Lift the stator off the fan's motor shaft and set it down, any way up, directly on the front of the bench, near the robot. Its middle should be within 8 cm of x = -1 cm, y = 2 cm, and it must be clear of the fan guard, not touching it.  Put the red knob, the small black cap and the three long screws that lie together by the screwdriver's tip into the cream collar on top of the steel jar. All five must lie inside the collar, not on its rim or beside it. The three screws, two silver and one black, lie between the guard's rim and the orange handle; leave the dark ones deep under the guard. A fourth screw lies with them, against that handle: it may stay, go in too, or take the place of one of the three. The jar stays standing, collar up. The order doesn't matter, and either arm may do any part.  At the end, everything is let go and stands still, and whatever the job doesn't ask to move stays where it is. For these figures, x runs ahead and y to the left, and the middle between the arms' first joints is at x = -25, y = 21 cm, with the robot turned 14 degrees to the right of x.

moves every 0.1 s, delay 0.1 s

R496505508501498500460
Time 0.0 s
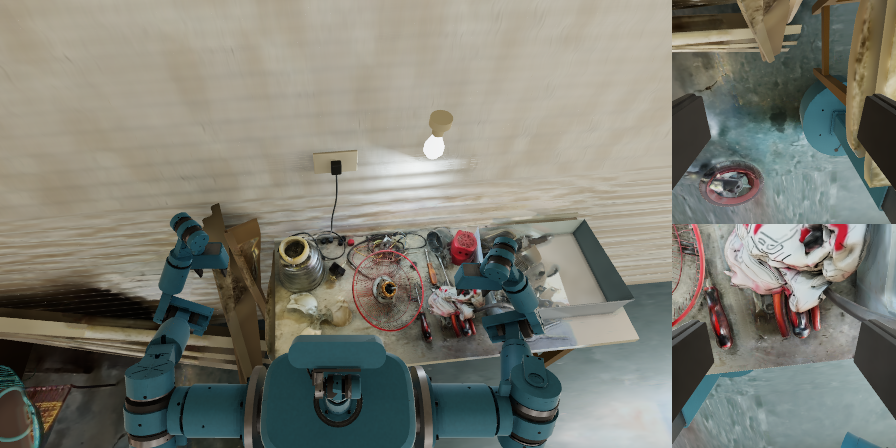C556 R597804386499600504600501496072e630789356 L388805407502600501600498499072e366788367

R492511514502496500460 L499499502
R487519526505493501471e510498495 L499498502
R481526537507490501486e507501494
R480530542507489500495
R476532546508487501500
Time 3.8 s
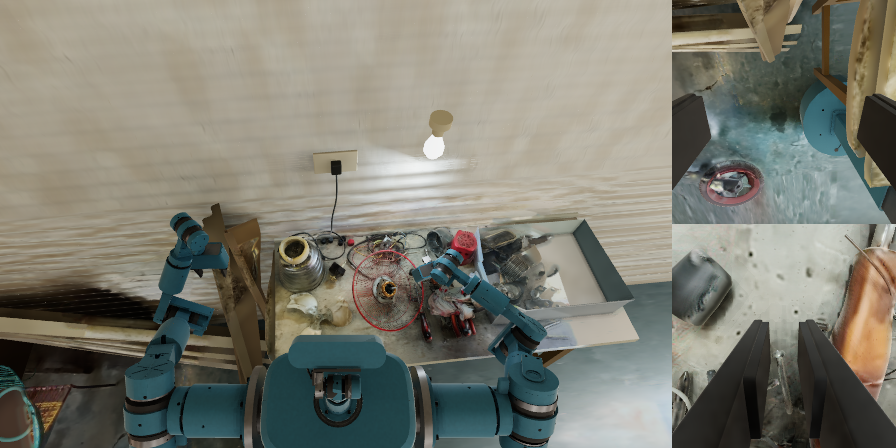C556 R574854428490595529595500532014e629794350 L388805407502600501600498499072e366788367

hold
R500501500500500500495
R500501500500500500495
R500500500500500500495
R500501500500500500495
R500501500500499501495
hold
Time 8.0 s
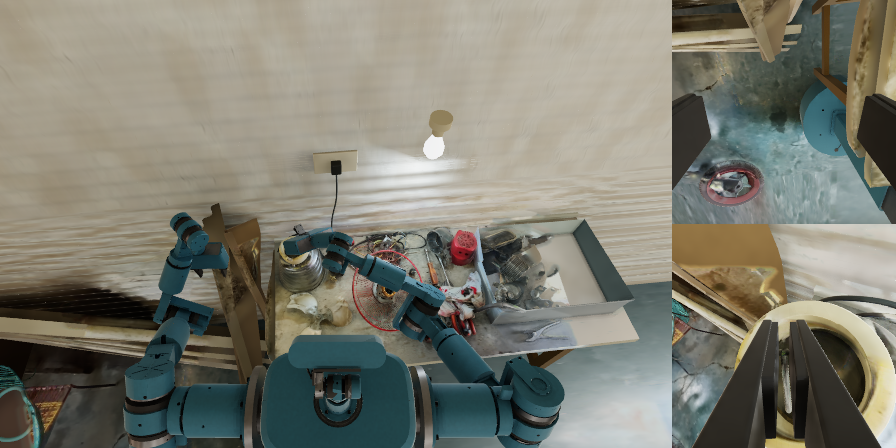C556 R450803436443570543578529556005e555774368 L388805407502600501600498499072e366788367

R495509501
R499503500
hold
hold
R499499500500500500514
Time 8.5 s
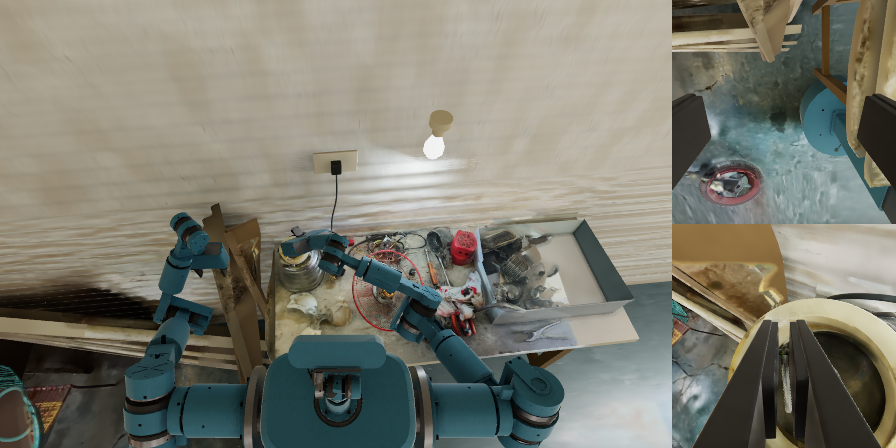C556 R449806436443571542578529556009e554774367 L388805407502600501600498499072e366788367

R500498500500500500511
R505490498
R510482497
R527479497497506500500e521495511
R543479496493513500500e527497512
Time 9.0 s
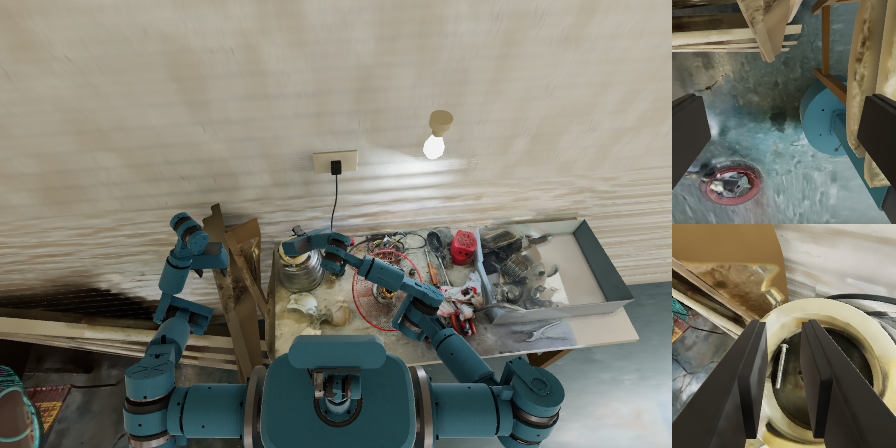C556 R457799433446573543581531549016e559775369 L388805407502600501600498499072e366788367

R556492498490520499513
R562504498487525499513
R564508498485526499500
R564509498485526499500
R564509498486526500500
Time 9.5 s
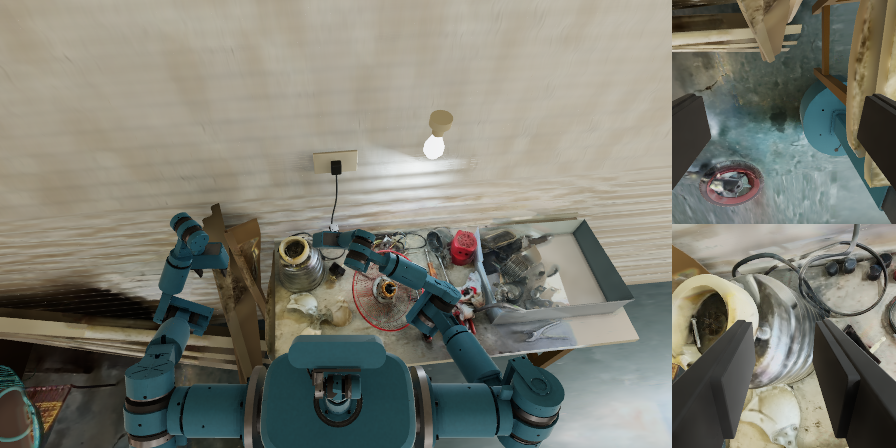C556 R491801431469585542593536497029e571777371 L388805407502600501600498499072e366788367

R564509498485526500500
R564509498485527499500
R564508498485527499500
R564508497485526499500
R564508497485526499500
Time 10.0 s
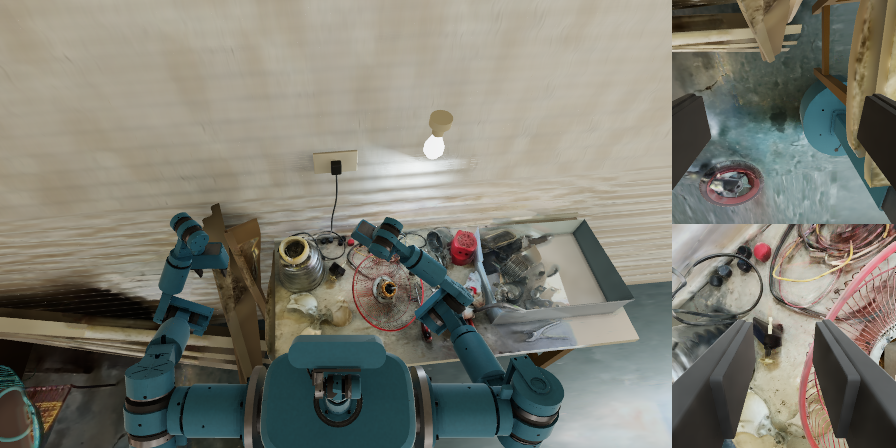C556 R523805429487595529580528446029e580779372 L388805407502600501600498499072e366788367

R564508497485527499500
R564508498486527499500
R563513497486526499500
R562517495486525500500
R553530492489519500500
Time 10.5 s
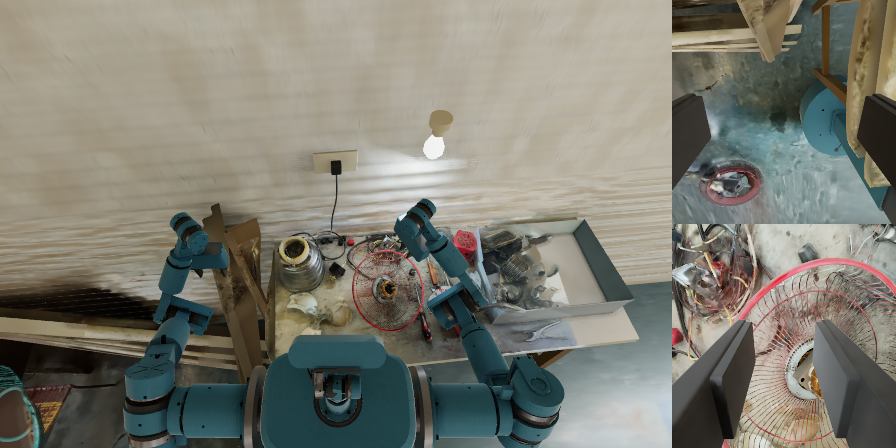C556 R557811427497600506542507409029e591782370 L388805407502600501600498499072e366788367

R544542490492515500500
R530553486495509499500
R518559484
R511555486
R508549490
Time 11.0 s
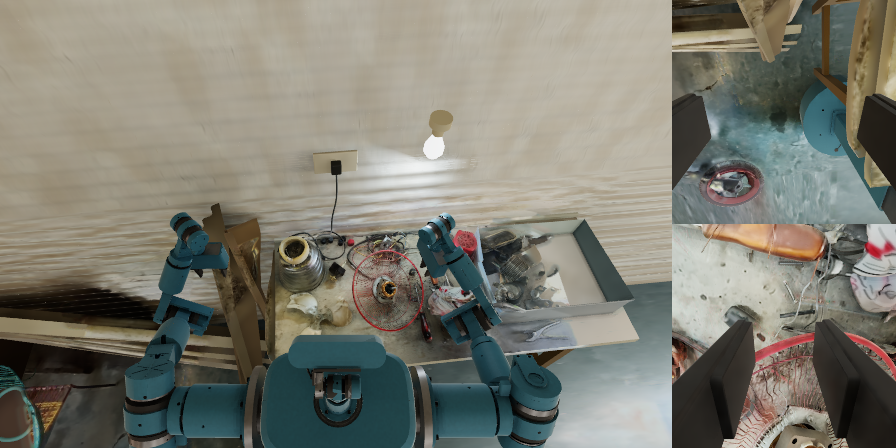C556 R571841420497600498529499404029e601795361 L388805407502600501600498499072e366788367

R504535495
R501524497e497511490
R499512499e496507494
R499503499
hold
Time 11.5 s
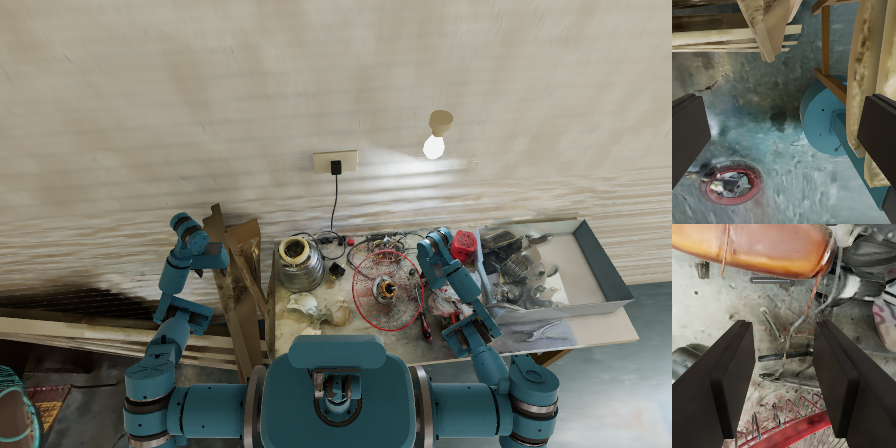C556 R572850419497600498529499404029e602800356 L388805407502600501600498499072e366788367

hold
R499506502500500501495
R499512504500500501495
R500510503
R500506501
R499505500
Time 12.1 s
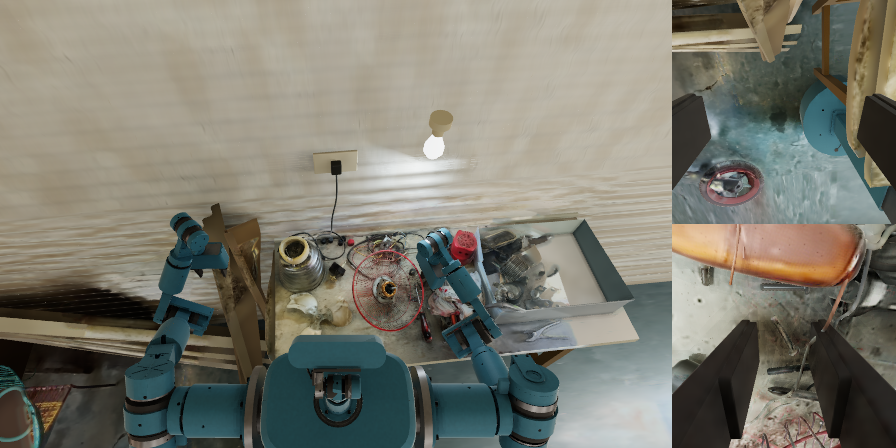C556 R572853421496600498528499404025e601800356 L388805407502600501600498499072e366788367

R500505500
R500503499500500500495
R500501499500500500495
R500500500500500500495
R500500500500500499495
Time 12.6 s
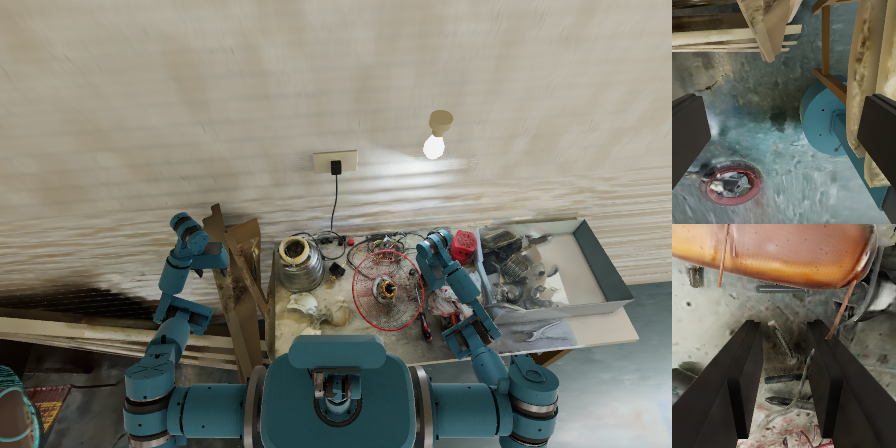C556 R572855421496600498528499404019e601801355 L388805407502600501600498499072e366788367

R500500500500500500495
R500500501500500500495
R500500500500500500495
R500499500500500500495
R500500500500500500495
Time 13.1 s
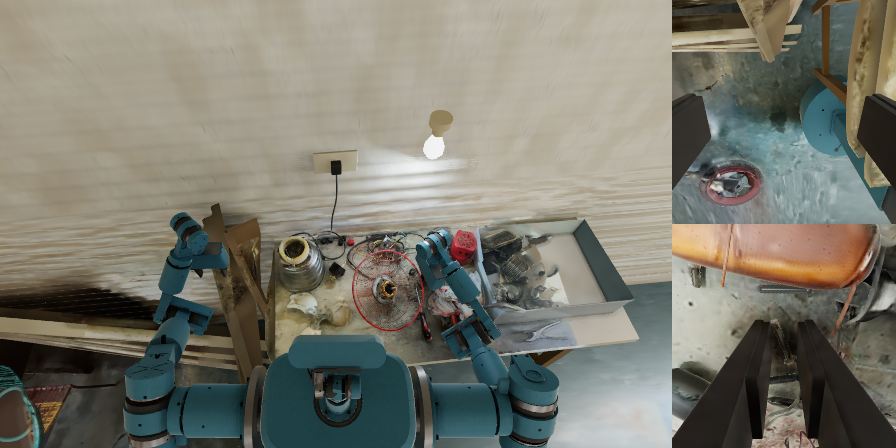C556 R572855421497600498529499404011e601801355 L388805407502600501600498499072e366788367

R499500500500500500495
R501500500500500500495
R501500500500500500495
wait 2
R500500500500500500508
hold
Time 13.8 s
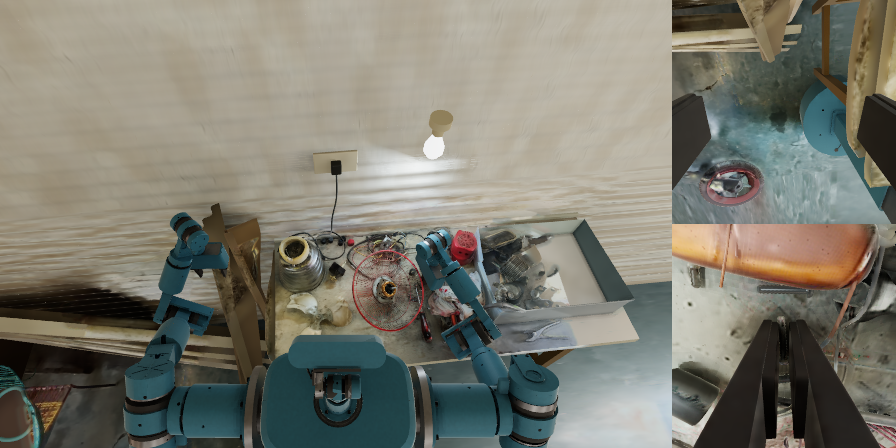C556 R572855421497600498529499404005e601801355 L388805407502600501600498499072e366788367

hold
hold
hold
R500490500
R501480501
R502470503
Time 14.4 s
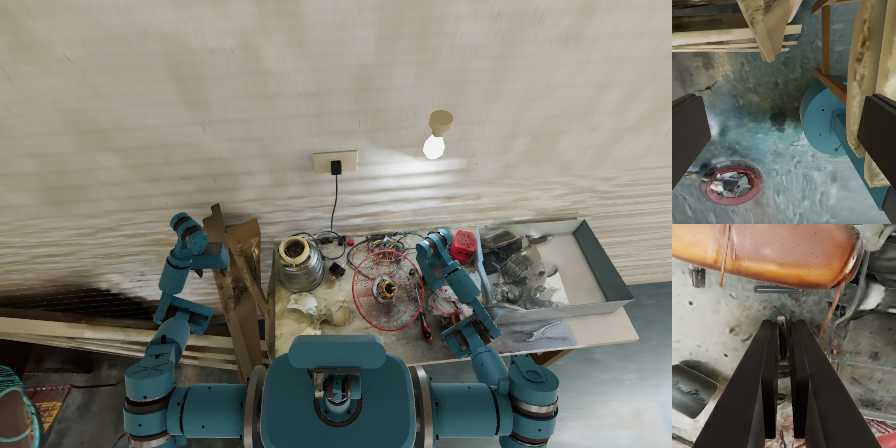C556 R573851421498600498529499404005e601799357 L388805407502600501600498499072e366788367

R503463504
R497452507506491500500
R491443510510482500500
R482446511514475500500
R475451511517470500500
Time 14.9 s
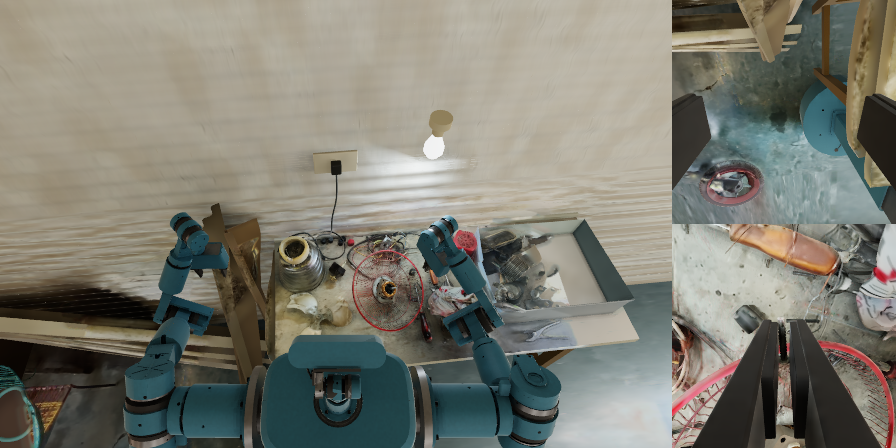C556 R567822425495599514556514419005e602792363 L388805407502600501600498499072e366788367

R464459509517469500500
R454464508517469500500
R446475505515472500500
R439483504513476501500
R436489502512478501500e470502501
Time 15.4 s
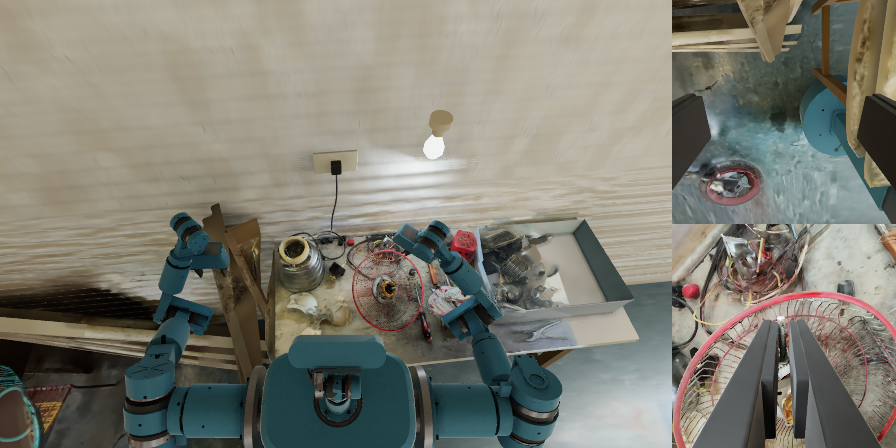C556 R543808428483592534587531462005e598789366 L388805407502600501600498499072e366788367

R436493501511480500500e468503499
R434495500510481500500
R435494500511480500500
R436494500511480500500
R436494500510481500500
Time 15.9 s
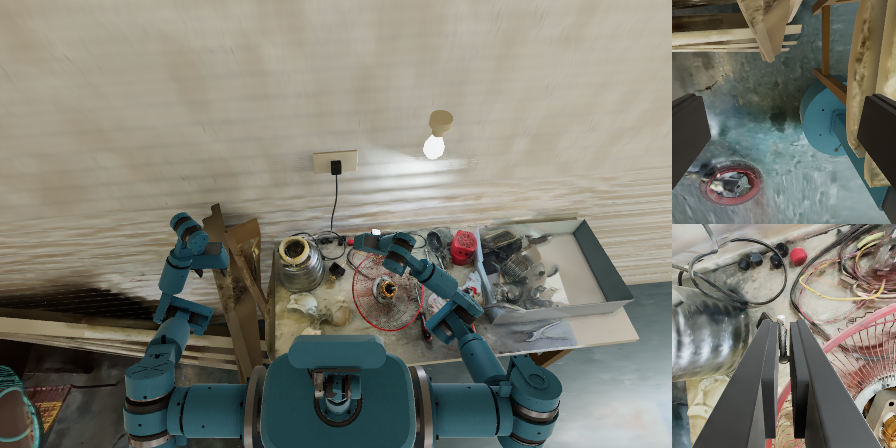C556 R508805430467583544594535505005e583787367 L388805407502600501600498499072e366788367

R435494500510481500500
R435494500511480500500
R436494500511480500500
R437494500510481500500
R448496501508485500500
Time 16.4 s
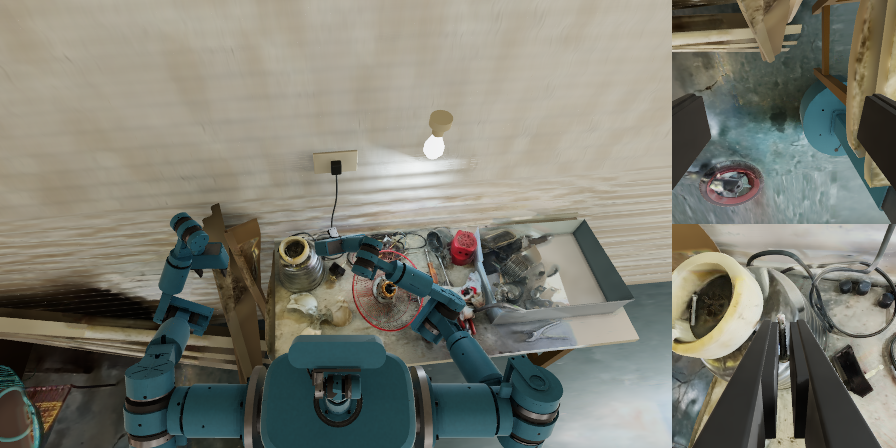C556 R473801431450574545584528546005e570782368 L388805407502600501600498499072e366788367

R459496500506488500500
R467502500505491500500
R473507502504494500500
R478514503502496500500e489495499
R482519503e491497498
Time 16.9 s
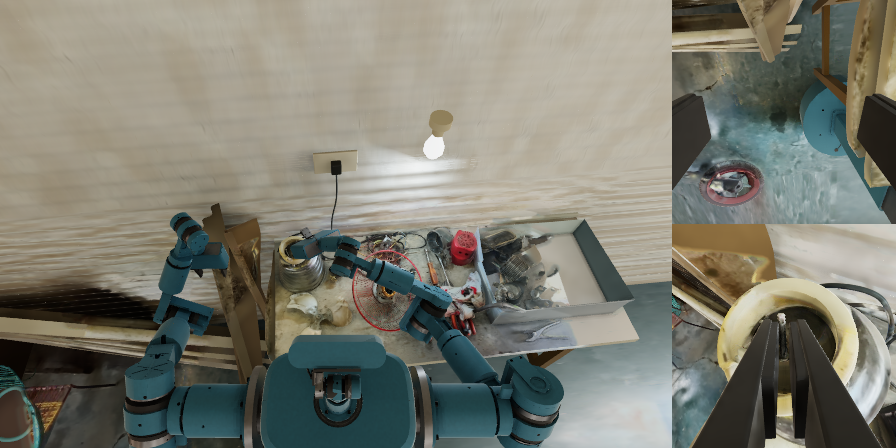C556 R454805433443570543576524561005e560778368 L388805407502600501600498499072e366788367

R487518503
R490517502
R495510501
R499502499
hold
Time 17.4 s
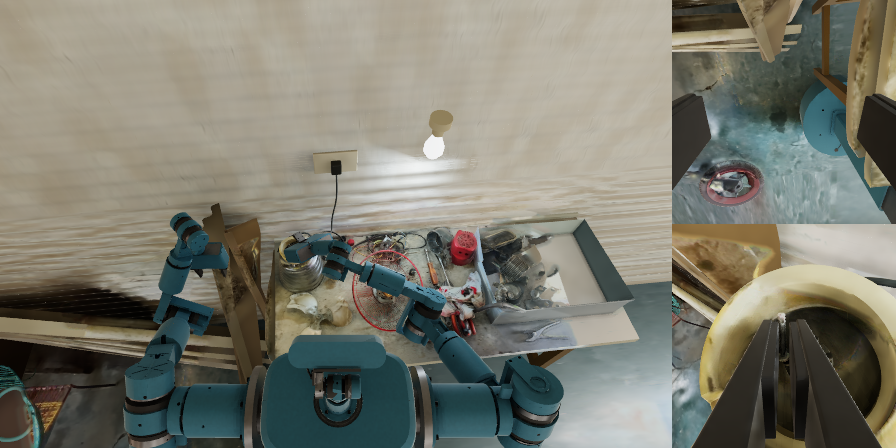C556 R451810434443570543576524561005e557778367 L388805407502600501600498499072e366788367

hold
R500500500500499500514
R500499500500499500510
R505490499
R509482498
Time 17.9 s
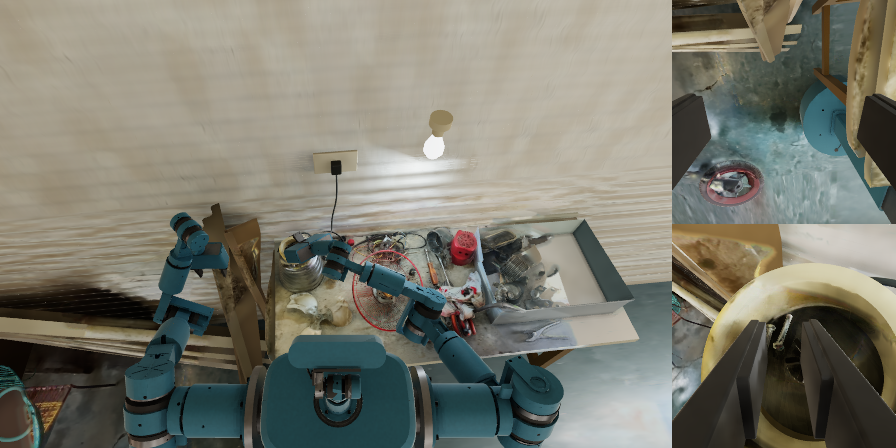C556 R451809433443571542575523562015e559778367 L388805407502600501600498499072e366788367

R526479497496504500500
R541477496492507500500
R553488498487511501530e533500510
R562501501483516501530
R565506501482516501518
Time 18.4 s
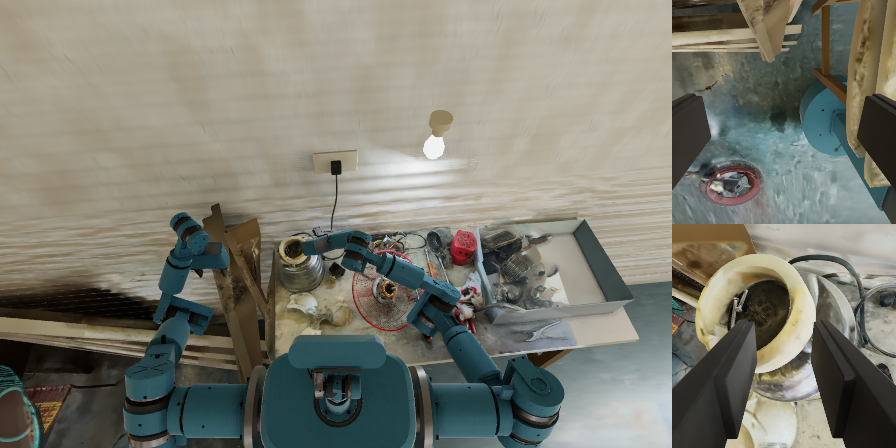C556 R475802431450578538584534541043e571777371 L388805407502600501600498499072e366788367

R563506500481516501500
R564506500481516501500
R564504500482516501500
R564504501482516501500
R563505501482516501500e523506498
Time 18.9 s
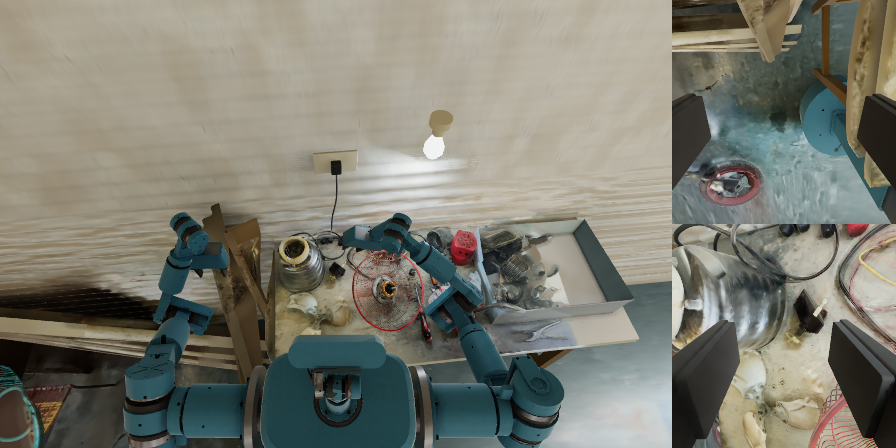C556 R509806430457588521590544499045e588779372 L388805407502600501600498499072e366788367

R563505500481516501500e521505497
R562505498481516501500
R563504500482517501500
R564505500482516501500
R563508499481516501500
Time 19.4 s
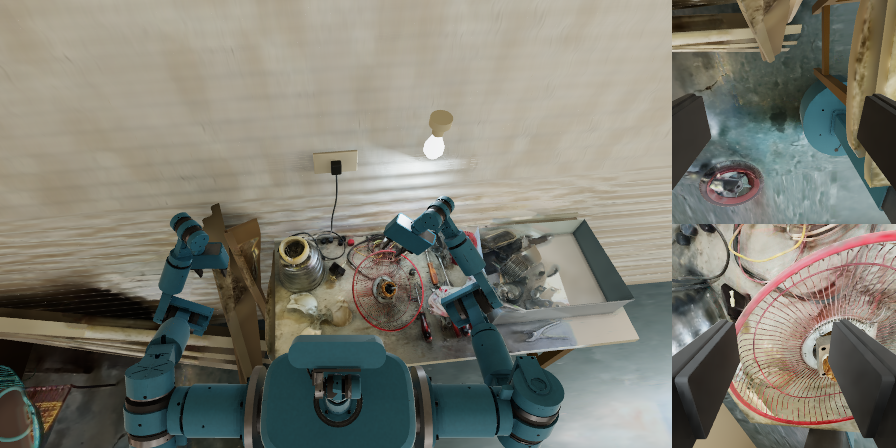C556 R544809428460591501582537456045e602780371 L388805407502600501600498499072e366788367

R562510498480518501500e522496499
R556522496479519501500e518501496
R549532494479519502500
R535546489480517502500
R522555487482516502500
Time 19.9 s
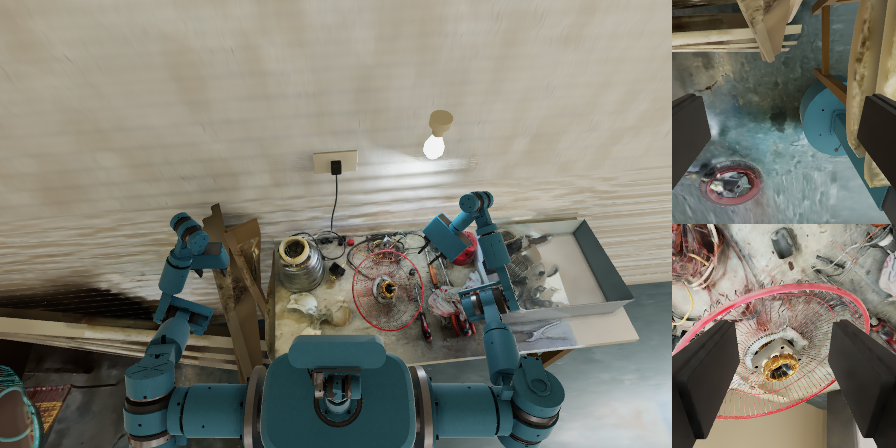C556 R572824425454587481558513420045e612780369 L388805407502600501600498499072e366788367

R512553487485512501500
R505547489489509501500
R496538491494505501500
R489530492
R486521492
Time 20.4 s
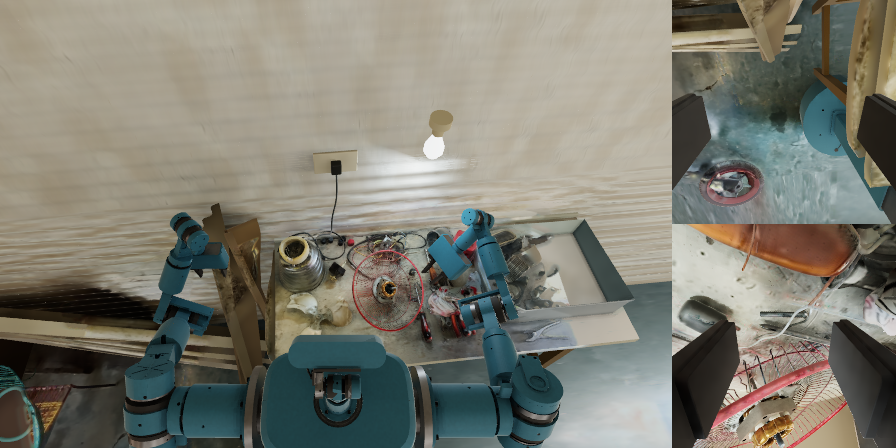C556 R572847420449582474545500411045e611786365 L388805407502600501600498499072e366788367

R486512492
R492505496
R498501499
hold
hold
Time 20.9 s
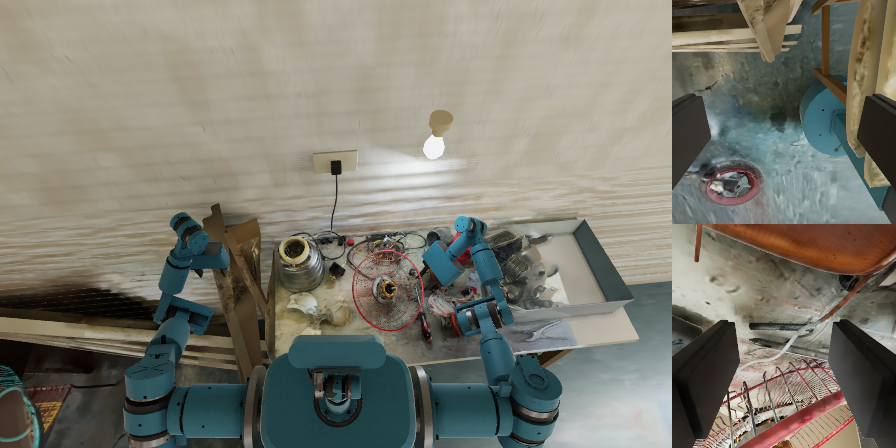C556 R569851418449581473545499411045e610791363 L388805407502600501600498499072e366788367

R495502498501502500500
R491504496501505500500
R493505495500503501500
R495504497
R497502499
R499501500
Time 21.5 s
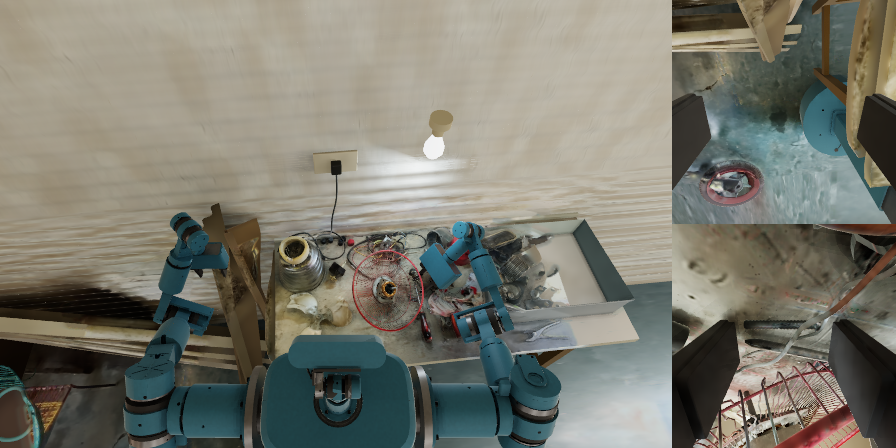C556 R566853416448582476541500409045e610794360 L388805407502600501600498499072e366788367

R500501501
R501501501
hold
hold
hold
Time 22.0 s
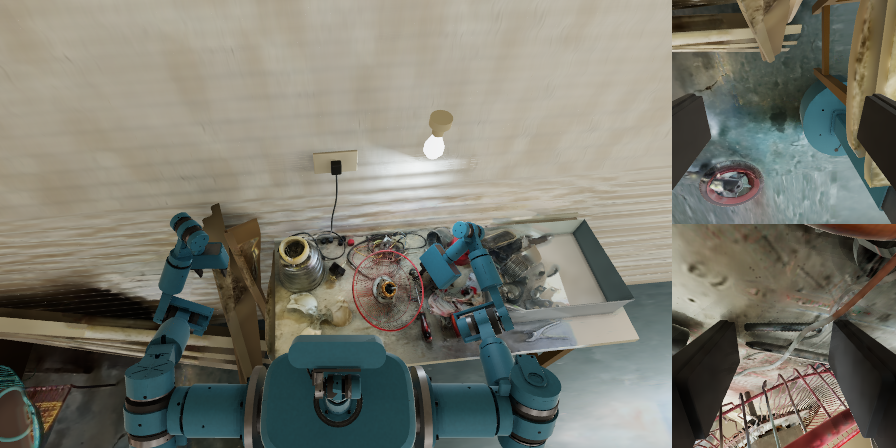C556 R566853416448582476541499409045e610794360 L388805407502600501600498499072e366788367

hold
R500499500500500500495
R499499500500500500495
R499500500501500500494
R500500500500500500494
R500500500500500500494
R500499500500500500494
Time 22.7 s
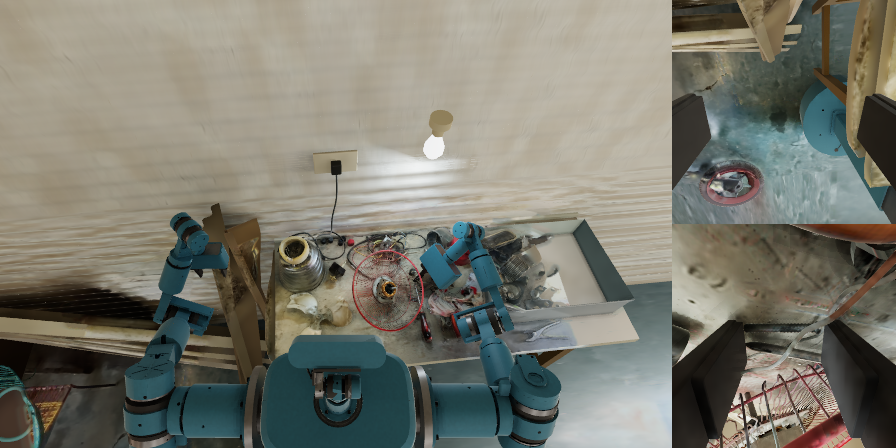C556 R566853417448582476541500409035e610794360 L388805407502600501600498499072e366788367

R500499500500500500494
R499500500500500500494
R499500500500500500495
R500499500500500500495
R500500500500500500507
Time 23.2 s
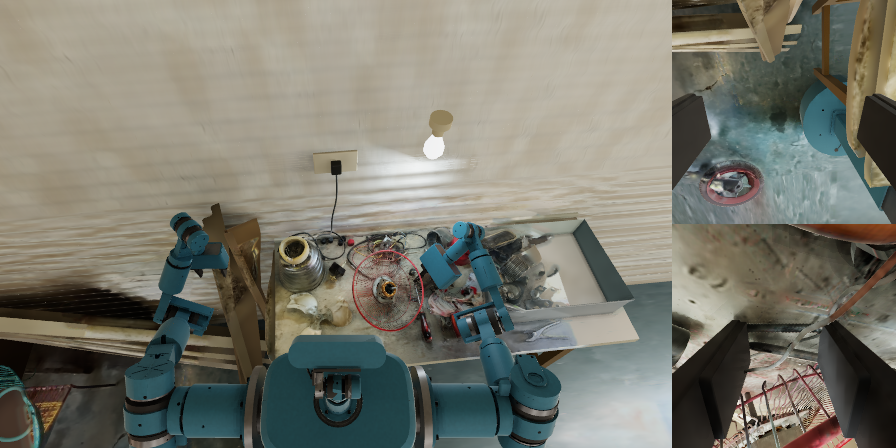C556 R566853417448582476541500409034e610794360 L388805407502600501600498499072e366788367

hold
hold
hold
R507494504
R514488507
R518482509
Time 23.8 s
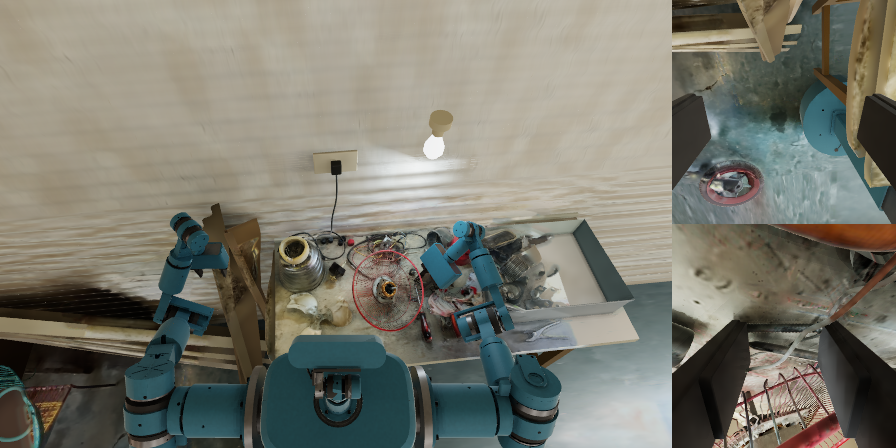C556 R569851418448582476541499409034e611792361 L388805407502600501600498499072e366788367

R521478510
R514465510500501501500
R506453509501502501500
R489447510501508501500
R476446510501514503500
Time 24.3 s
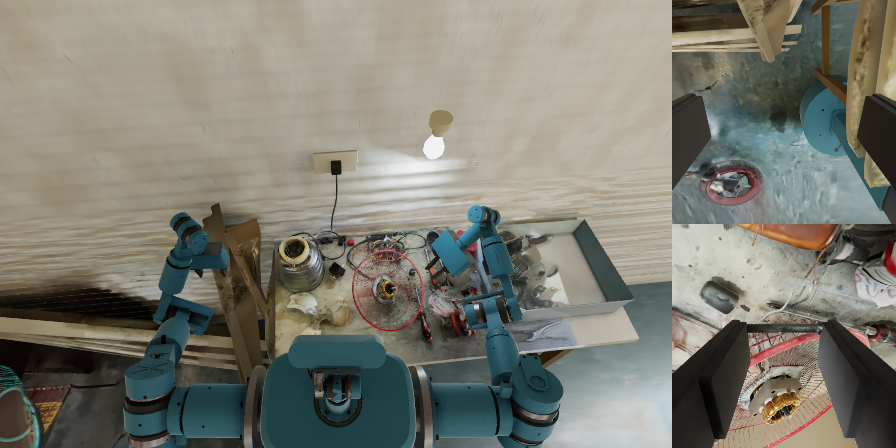C556 R573831423446582479535499406034e614786365 L388805407502600501600498499072e366788367

R466450510502516504500
R460455509502516503500
R451464507502514503500
R444472505502513503500
R440481503501510503500
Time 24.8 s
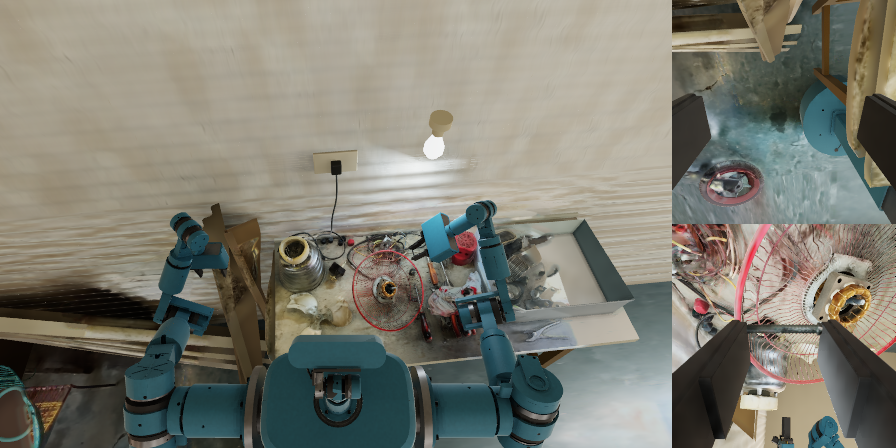C556 R549808428438578500505504400034e607788365 L388805407502600501600498499072e366788367

R438488502501509502500
R437490500501509502500
R437491500501508502500
R437492500501508502500
R437492500501509502500
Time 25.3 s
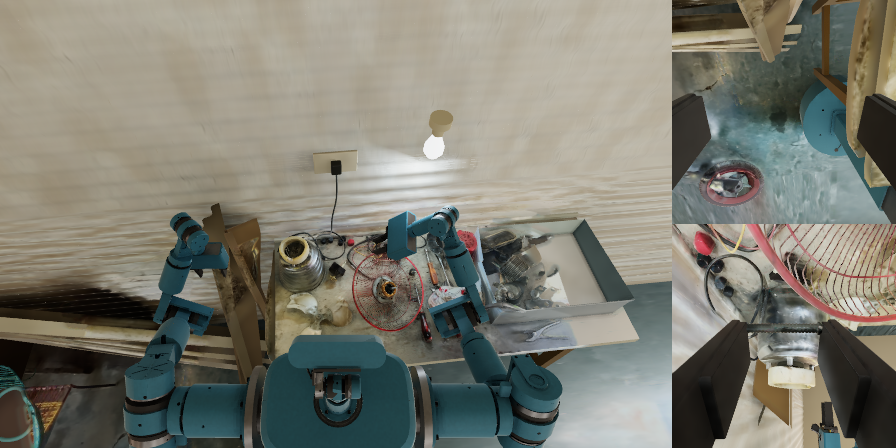C556 R516803430436575513486506401034e587791365 L388805407502600501600498499072e366788367

R437492500500509502500
R436492500500508502500
R437491501501509502500e470491500
R437491500501509502500e474488501
R439493501501508502500
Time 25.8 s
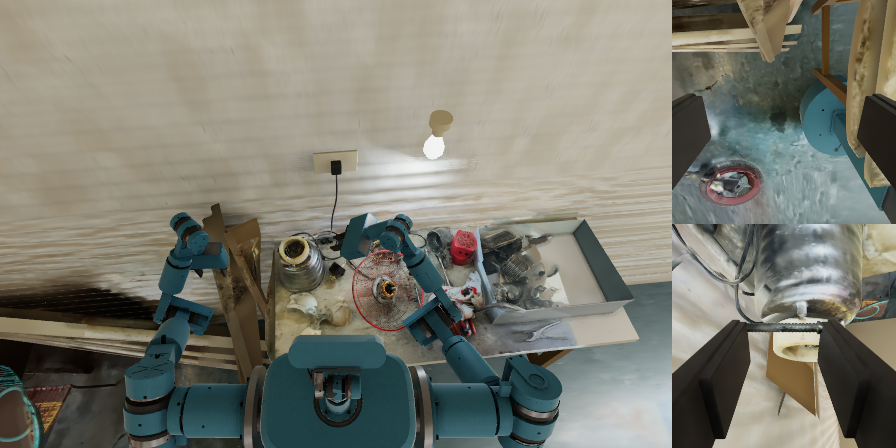C556 R479798432436572527466505406034e566787364 L388805407502600501600498499072e366788367

R440492500501508502500
R451494499501507501500
R462496499500505501500e490480508
R470502501500503500500e498481510
R475507503501502500500
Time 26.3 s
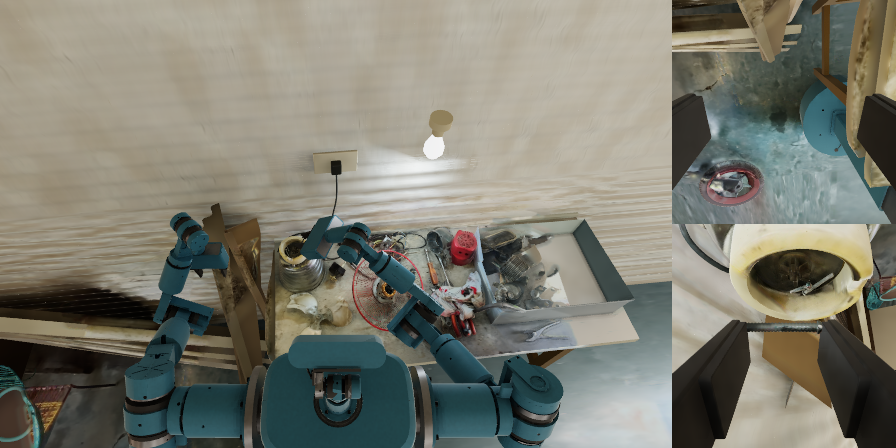C556 R457796433438571535457506410034e556780365 L388805407502600501600498499072e366788367

R481514503
R485520503
R488519503
R491516503
R496508502
